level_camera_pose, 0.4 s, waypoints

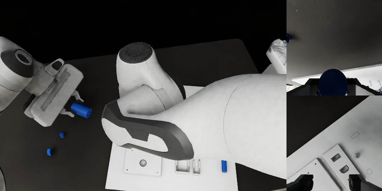R -18 665 341, 0 100 -2, 66 2 75, 47. L -216 689 391, 67 70 -27, 40 -2 92, 33. Camera 765, 0 85 53, 100 0 0
R495666335500600498566502575047 L446672348567570473540498592033

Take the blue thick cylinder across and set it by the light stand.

R530670317500600500594500533046 L421679349564571471542500591000
